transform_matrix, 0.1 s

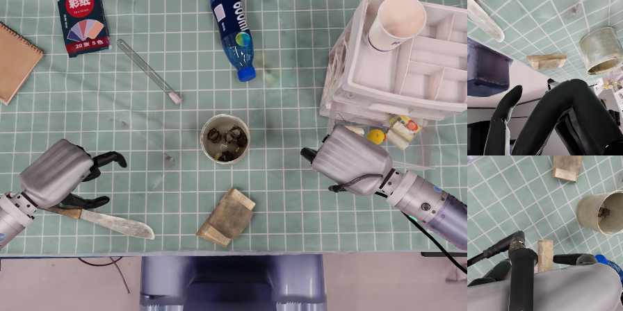R 419 -175 161, 9 22 -97, 45 86 24, 19, tips 2 96 113, -12 116 143, -13 78 80, -33 85 79, -50 86 72. L 362 209 166, -23 -69 -68, 88 -45 16, 64, tips 18 86 130, 35 138 146, 29 86 80, 43 86 70, 61 88 61. Camera 347 -27 801, 11 2 -99, 3 -100 -2
right matrix: -0.890 0.448 0.088 0.419 0.456 0.862 0.223 -0.175 0.024 0.239 -0.971 0.161; gripper: 0.019; thumb: 0.002 0.096 0.113; index: -0.012 0.116 0.143; middle: -0.013 0.078 0.080; ring: -0.033 0.085 0.079; little: -0.050 0.086 0.072
left matrix: 0.418 0.879 -0.231 0.362 0.564 -0.450 -0.692 0.209 -0.712 0.159 -0.684 0.166; gripper: 0.064; thumb: 0.018 0.086 0.130; index: 0.035 0.138 0.146; middle: 0.029 0.086 0.080; ring: 0.043 0.086 0.070; little: 0.061 0.088 0.061

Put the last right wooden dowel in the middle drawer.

right matrix: -0.915 0.384 0.121 0.431 0.394 0.917 0.068 -0.244 -0.085 0.109 -0.990 0.165; gripper: 0.000; thumb: 0.002 0.096 0.114
left matrix: 0.394 0.917 -0.066 0.344 0.703 -0.347 -0.621 0.267 -0.592 0.198 -0.781 0.169; gripper: 0.071; thumb: 0.018 0.087 0.129
